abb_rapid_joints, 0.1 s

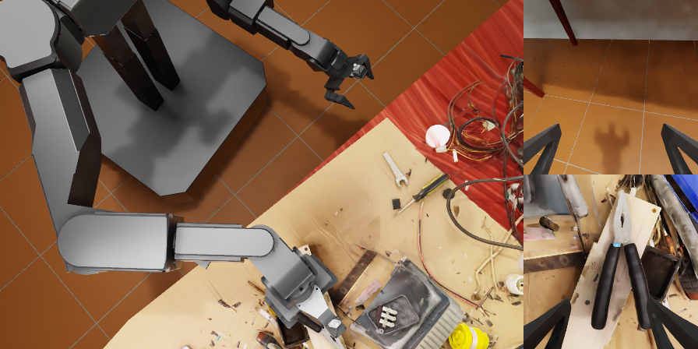R joints -88 33 85 -67 -85 -46 69, 757 -280 72, 41 -8 -91, -21 -98 -1, 74. L joints 5 -8 0 87 0 1 -34, 603 270 -223, 84 10 -53, 3 -99 -13, 99. Torso joints 180. Base. Camera 645 -273 886, -12 16 -98, 81 58 0
T_ROB_R: MoveAbsJ [-88.3,33.3,85.0,-67.2,-84.5,-45.7,69.1], vmax, fine, tool0;
T_ROB_R: g_MoveTo 73.8;
T_ROB_L: MoveAbsJ [5.0,-7.7,0.2,86.6,0.1,1.1,-34.5], vmax, fine, tool0;
T_ROB_L: g_MoveTo 99.2;
Set_torso [180.0];
Set_base [0.0,0.0,0.0];

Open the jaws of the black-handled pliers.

T_ROB_R: MoveAbsJ [-88.4,33.8,85.3,-67.4,-84.5,-45.8,69.1], vmax, fine, tool0;
T_ROB_R: g_MoveTo 74.4;
